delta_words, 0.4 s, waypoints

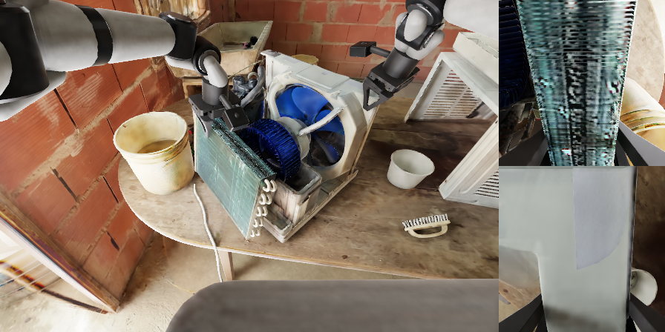R 297 321 535, -10 97 23, 77 -7 64, 52. L -94 371 495, -13 99 0, -83 -11 -55, 42. Base. Camera 612, -2 71 70, 100 2 0

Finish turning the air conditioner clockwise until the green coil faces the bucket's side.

R right 11 down 8 near 14 tipnear 3 cw 2 close 42 L right 3 up 24 away 13 tipaway 3 ccw 1 tipright 1 close 42 B502522476
